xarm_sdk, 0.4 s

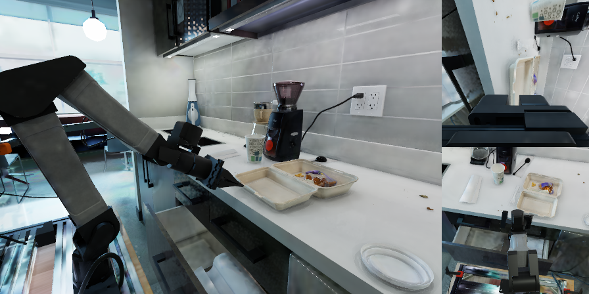R 364 -20 48, 88 -12 -47, 46 -8 88, 0. Camera -1 -460 287, 55 80 -23, 82 -57 -1
arm.set_servo_cartesian([363.7, -20.1, 47.9, 117.9, -0.9, 81.9])
arm.set_gripper_position(0)

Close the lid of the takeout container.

arm.set_servo_cartesian([372.7, -24.9, 17.9, 121.4, 0.5, 82.1])
